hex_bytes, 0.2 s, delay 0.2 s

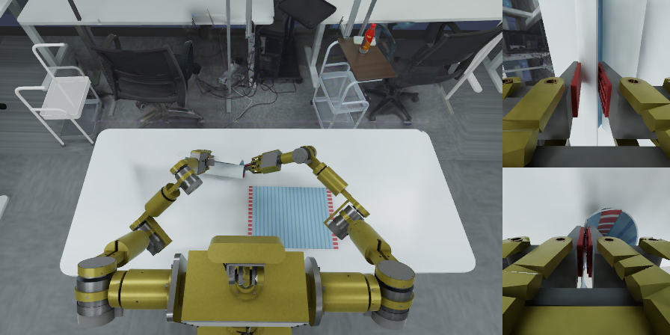R -7 1260 715, -77 62 15, -18 0 -98, 3. L -165 1161 705, 19 79 58, -15 61 -78, 15. Camera 1320, 2 87 49, 100 -2 0

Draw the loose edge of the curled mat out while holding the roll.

80580180A800800800FFF7F47FA8127C8813800C91
